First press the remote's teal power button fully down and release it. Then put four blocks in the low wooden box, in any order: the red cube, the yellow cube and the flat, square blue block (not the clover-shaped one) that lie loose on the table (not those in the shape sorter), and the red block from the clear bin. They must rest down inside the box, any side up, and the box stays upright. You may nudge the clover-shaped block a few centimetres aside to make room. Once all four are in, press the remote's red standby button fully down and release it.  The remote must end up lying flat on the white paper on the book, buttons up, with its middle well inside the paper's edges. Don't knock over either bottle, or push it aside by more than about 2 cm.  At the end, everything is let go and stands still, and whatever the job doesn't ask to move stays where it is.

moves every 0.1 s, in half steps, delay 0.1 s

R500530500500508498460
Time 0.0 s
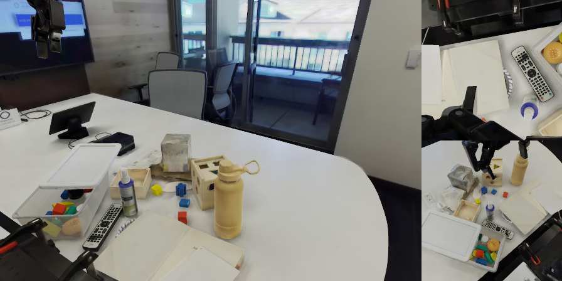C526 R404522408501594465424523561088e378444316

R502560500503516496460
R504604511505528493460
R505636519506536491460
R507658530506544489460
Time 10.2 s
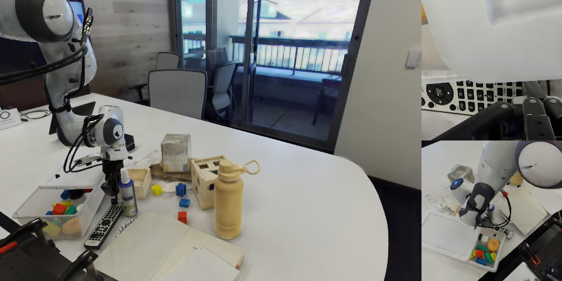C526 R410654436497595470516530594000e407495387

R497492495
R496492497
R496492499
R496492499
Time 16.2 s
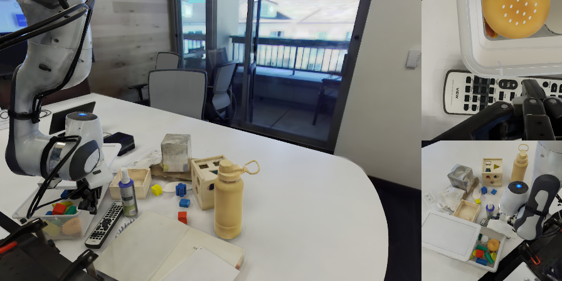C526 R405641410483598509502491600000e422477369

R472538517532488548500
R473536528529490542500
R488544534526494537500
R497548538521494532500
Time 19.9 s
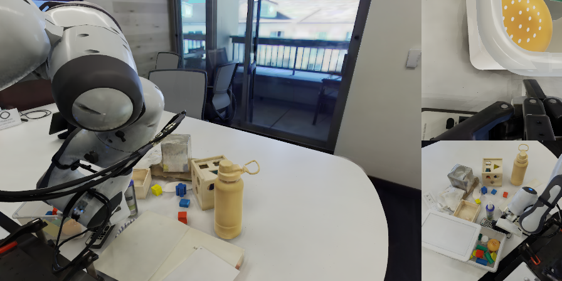C526 R400656414452583527501469595000e459513344

R532500490
R533500488
R530500489
R523500496502494502500
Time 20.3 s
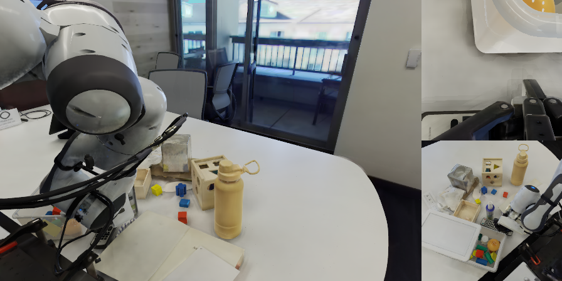C526 R403656412452583528503470595000e460513341

R516500499502494502500
R506480503502494502500
R499460506502494500500
R496444501506480491500
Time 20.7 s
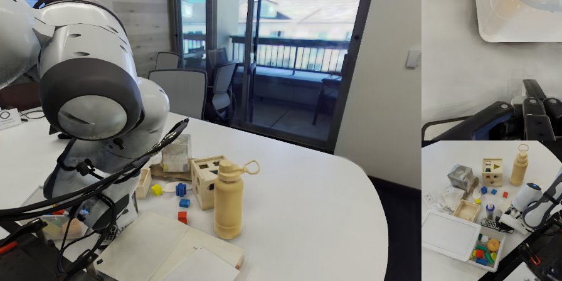C526 R406655411452583528504470595000e461511337

R497432493508470481500
R503438486512452468500
R507448483514440456500
R513458484518434448500
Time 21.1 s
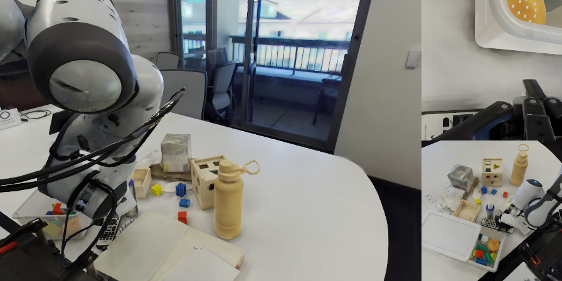C526 R406647411455586526489466593000e457502340

R517464487518430444500
R521466496520428447500
R526466503520424449500
R529470507520420457500
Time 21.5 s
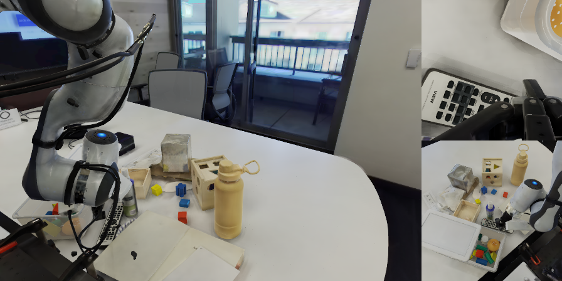C526 R407644409468592522457465583000e444489357

R531476506521418465500
R536486504520416471500
R542494506519414475500
R547500511518414477500e526506480
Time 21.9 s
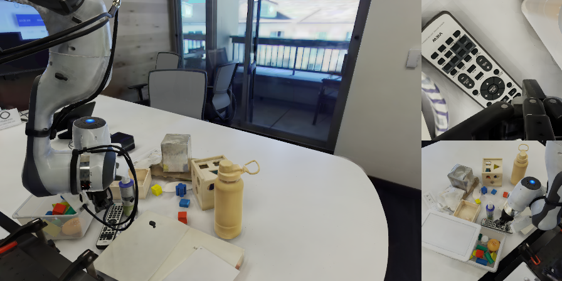C526 R410638410479595521420471552000e430480365

R548506517516412477500
R551510520515414474500
R552510526517414475500e555518457
R536512523511438482500
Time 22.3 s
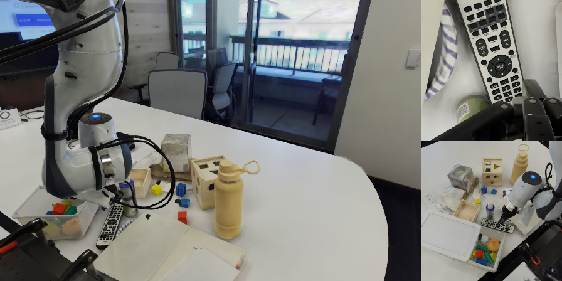C526 R415637411481596521403478512000e433480361

R523514518508462489500e530518483
R512518514503478494500e516518499
R502520511500486498500
R498520510500490500500
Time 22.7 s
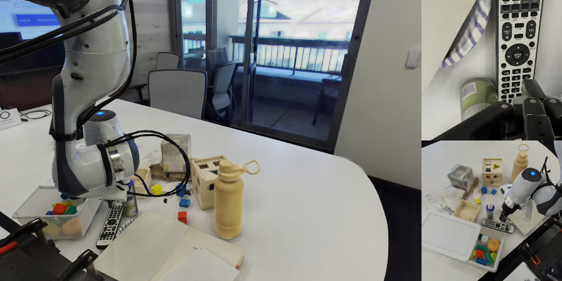C526 R419636413483596521401484493000e437480357

R497520508500492500500e508518510
R499516504e507516507
R503512505
R507508505
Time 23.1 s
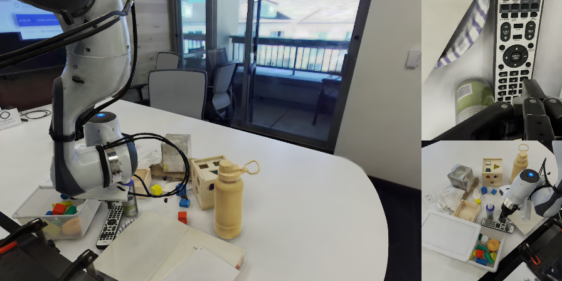C526 R418638413482596520402484490000e437481358

R507504505
R506500503
hold
hold
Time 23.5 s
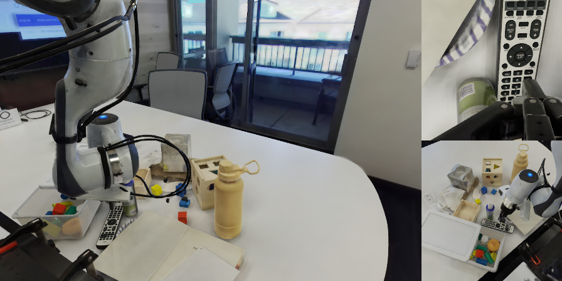C526 R419639414482596521402484489000e438482358

hold
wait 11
R501498496502504500540
R501498494506506499540
R498506500506506499540e429500577
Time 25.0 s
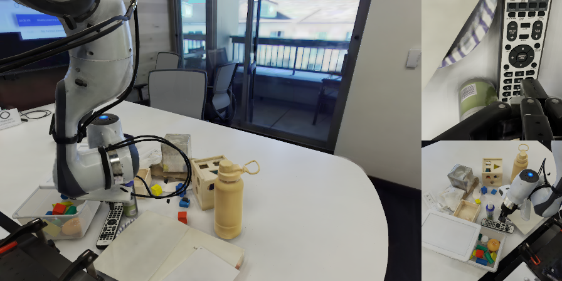C526 R420639413482596521402484490007e437482359

R492514509502502498540
R487522518502500498538
R491534515502498500529e478532545
R496546511502498500520
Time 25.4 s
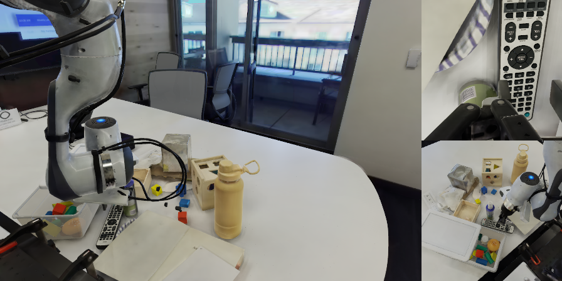C526 R419640414483596523401485492044e430483367

R495556515502498500511
R494562523
R493566529e501566541
R493566529e506566536
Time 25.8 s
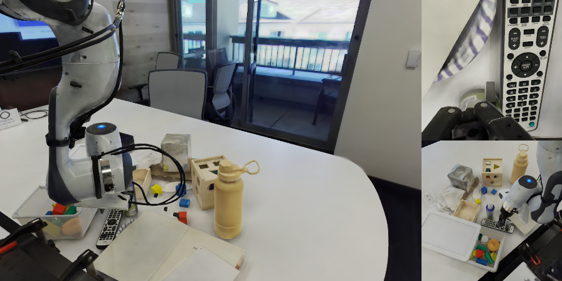C526 R418645415484596522401485493060e427487372

R491566529
R491560529
R488556530506498503500
R484550523506498503500
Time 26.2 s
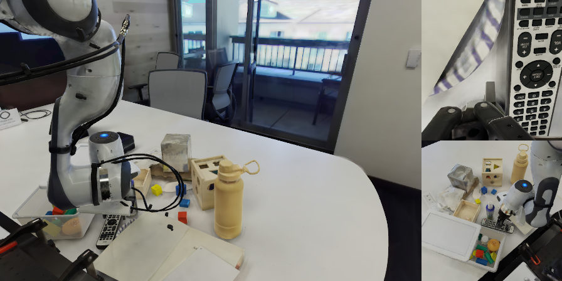C526 R418652417484596522401485493060e428493376

R477546512
R480536509
R487528506
R494520509
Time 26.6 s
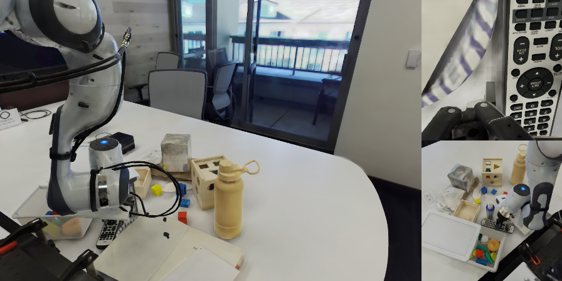C526 R416657417483596522402484493060e427497378

R500516510
R501514508
R501514508
R497514506
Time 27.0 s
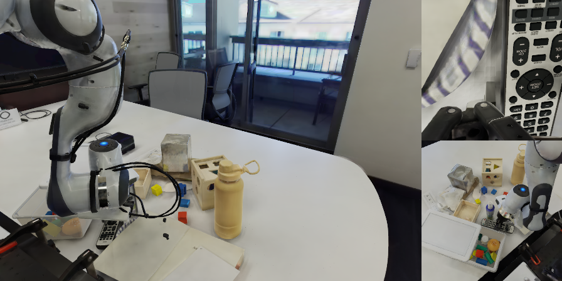C526 R416657418483596523402484493060e427498379

R497512506
R497508504
hold
hold
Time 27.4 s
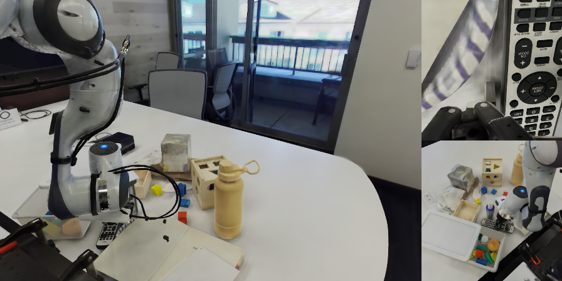C526 R415659418483596524402484491060e426501381

R502496498
R500496498
R500496498
R498496498
R498496498
R498496498e507492493
R498496498e507492493
R498496498
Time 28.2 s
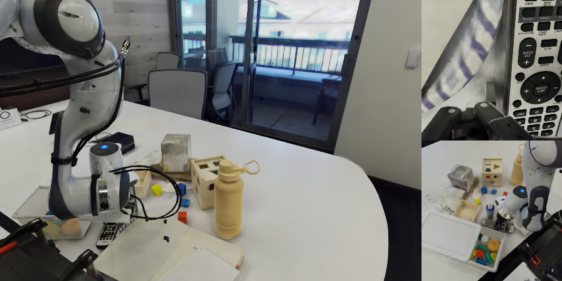C526 R416659419483596524402485491060e426501381

R494496497
R496494497
R500496498
R502496498
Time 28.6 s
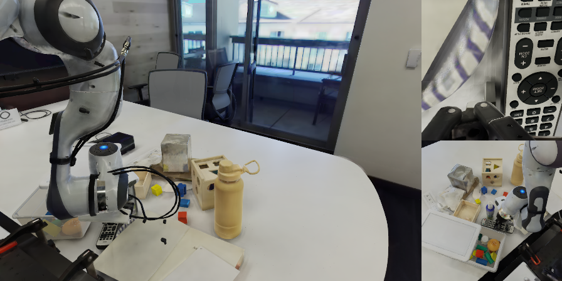C526 R415659419483595524402484491060e426501381

R504496499
hold
hold
hold
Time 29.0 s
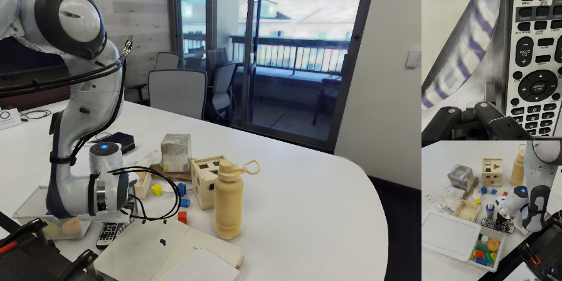C526 R415659419482595525402484492060e427500380

hold
hold
hold
hold
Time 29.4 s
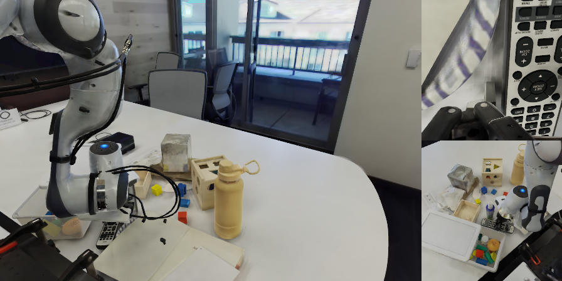C526 R415659418483596524402484492060e427500379

R500502500500500500460
R500502500500500500460
R500502500500500500460
R500502500500500500460
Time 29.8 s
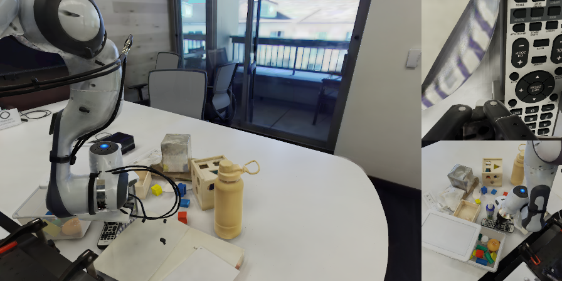C526 R415659418483596524402484492049e427500379

R500502500500500500460
R500502500500500500460
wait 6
R488486488
R478472474
R470436466
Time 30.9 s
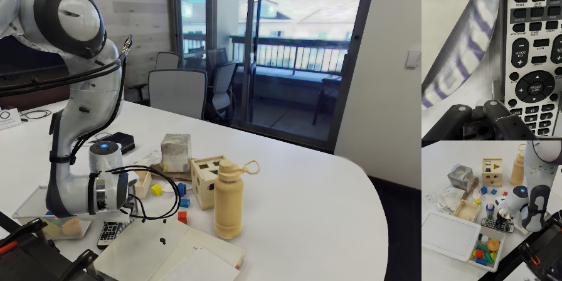C526 R415659418483596524402484492049e427500379

R465402467
R476354477
R489320484e491328384
R496296487e513312328
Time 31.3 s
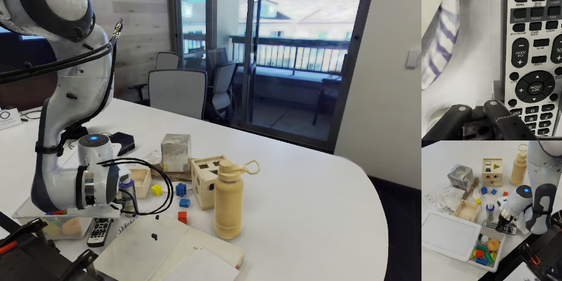C526 R411652414482596523402484491049e424493378

R497310483
R512336478
R520350471499504494490
R513354472
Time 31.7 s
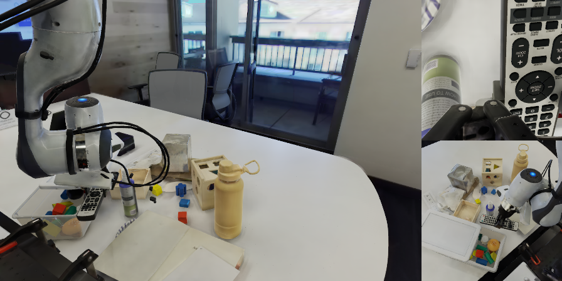C526 R409624415481595524402483491049e429470353

R524372468500504498490e499430307
R540388460500504498490e488444319
R585420436501512496490e485460335
R625452417503522496490e489476350
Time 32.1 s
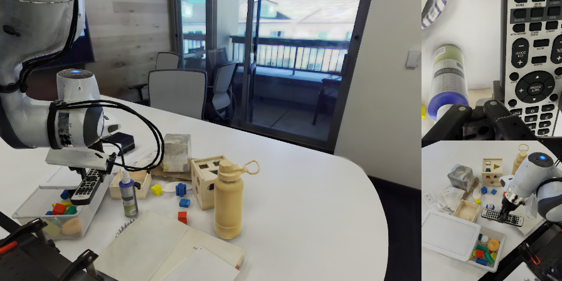C526 R411609412482596523402483494049e432461329

R651478406505528497490
R657494409504528499490
R656502423506528499490
R656504437506526501490
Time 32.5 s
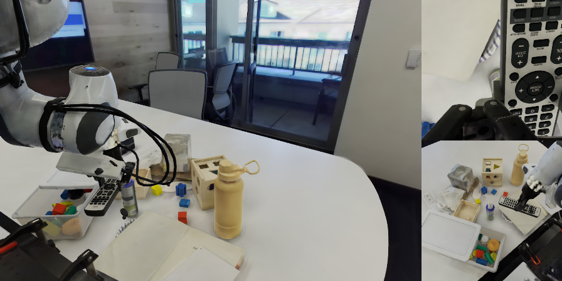C526 R433607395487596523401485507049e431459310

R659514444508530501490
R665526445510532502490
R663542440510538502490
R660554436510540502490
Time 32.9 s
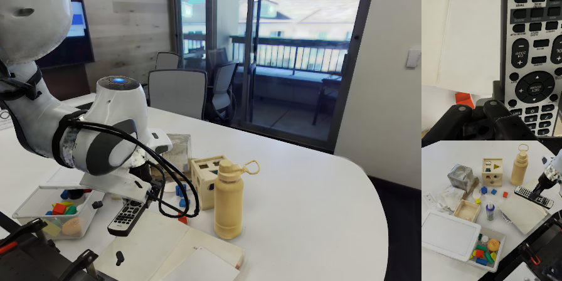C526 R455610382492597525404486523049e433463299

R638558446510538500490
R617560458511532498490e555558486
R608564465511532496490
R608570463509532496490
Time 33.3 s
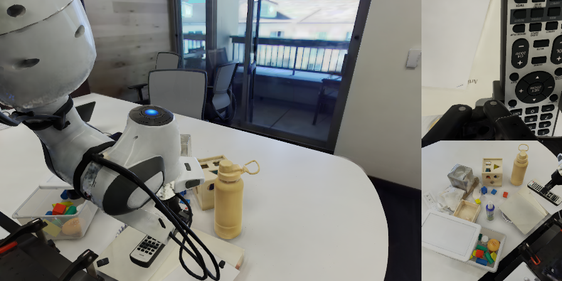C526 R473619369495596527411484542049e439470293

R609572461507538495490
R607572461507542495490
R592576472507532495490
R578578484507520495490
